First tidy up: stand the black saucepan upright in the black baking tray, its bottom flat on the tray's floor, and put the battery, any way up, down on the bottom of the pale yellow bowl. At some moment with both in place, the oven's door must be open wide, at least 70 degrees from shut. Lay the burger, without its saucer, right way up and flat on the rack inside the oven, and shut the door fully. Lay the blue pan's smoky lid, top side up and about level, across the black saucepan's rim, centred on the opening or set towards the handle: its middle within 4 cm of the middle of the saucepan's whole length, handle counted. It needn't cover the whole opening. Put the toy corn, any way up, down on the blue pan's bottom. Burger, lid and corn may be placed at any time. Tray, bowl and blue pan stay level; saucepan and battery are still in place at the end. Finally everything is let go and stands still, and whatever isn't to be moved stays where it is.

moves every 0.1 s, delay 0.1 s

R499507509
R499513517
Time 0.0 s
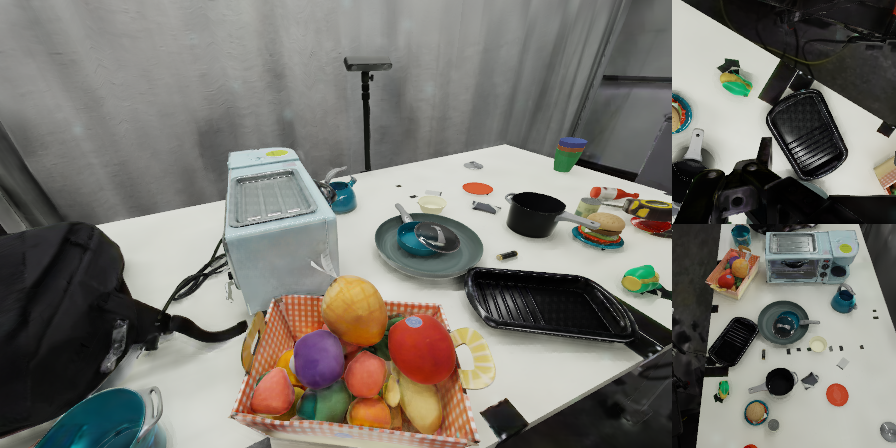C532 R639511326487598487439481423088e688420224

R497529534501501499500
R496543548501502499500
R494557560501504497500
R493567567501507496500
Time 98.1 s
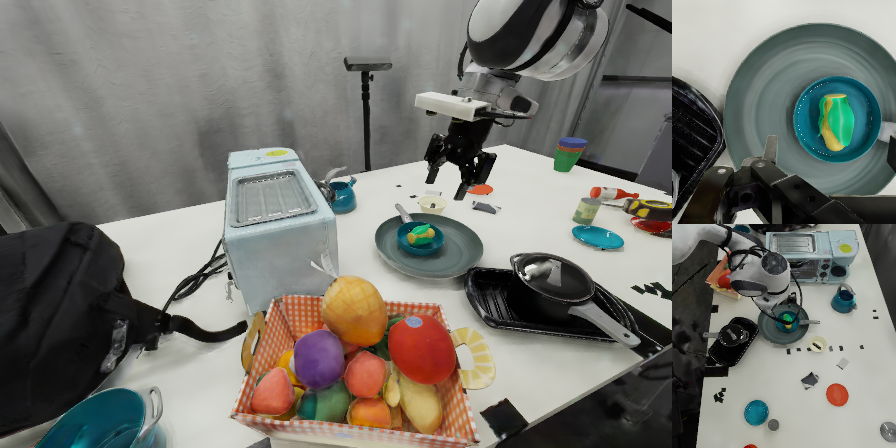C532 R552568379474596494458494591080e622446294

R499500502
R499500502
R499500502
R498500501
R498500501
R498500501
R498500501
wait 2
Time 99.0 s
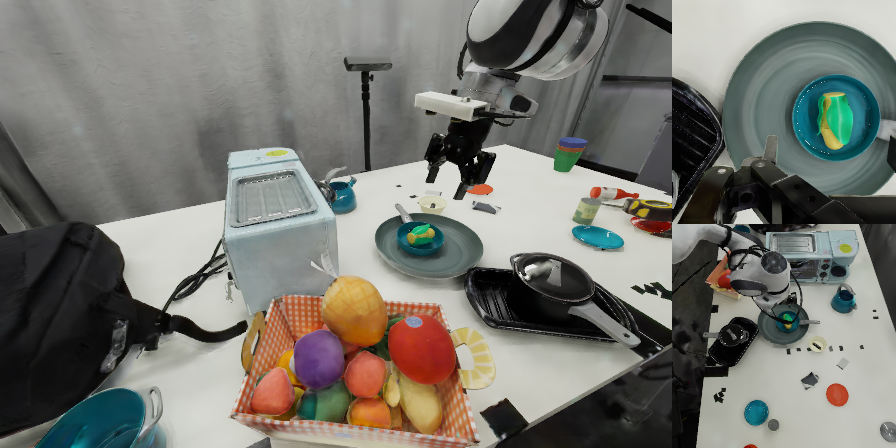C532 R552568379474596495459494591080e622446294

hold
hold
hold
hold
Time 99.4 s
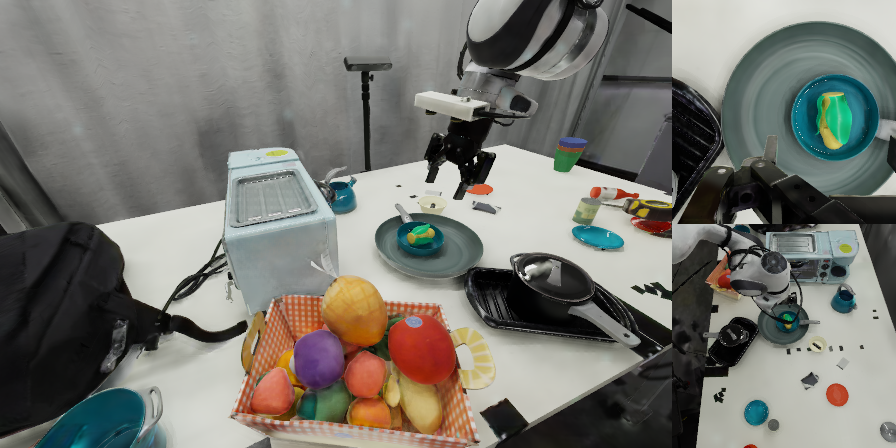C532 R552568380474596495459494591080e622446294

hold
hold
hold
hold
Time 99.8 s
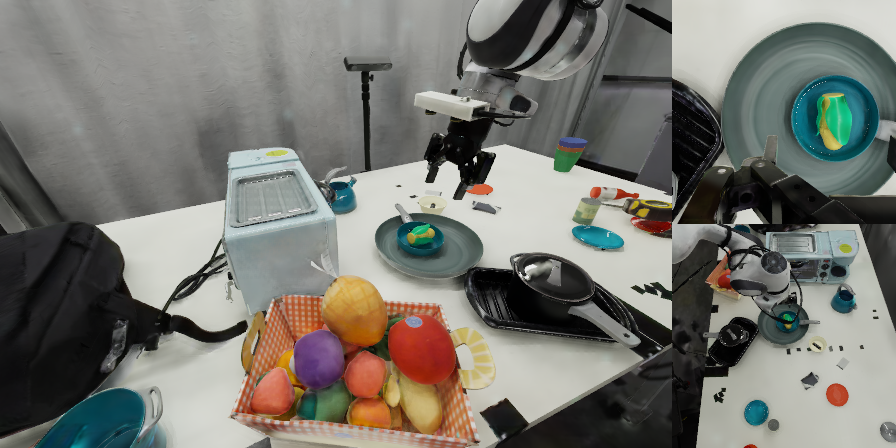C532 R552568379474596495459494591080e622446294

hold
hold
hold
hold
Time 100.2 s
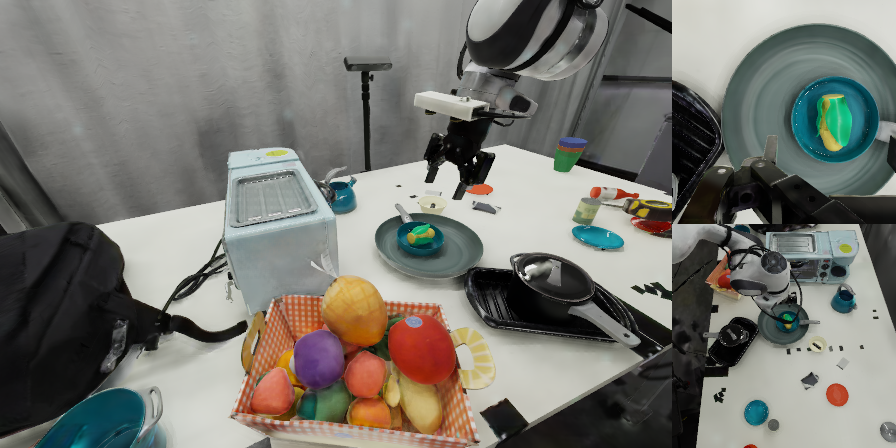C532 R552568379474596495459494591080e622446294

done
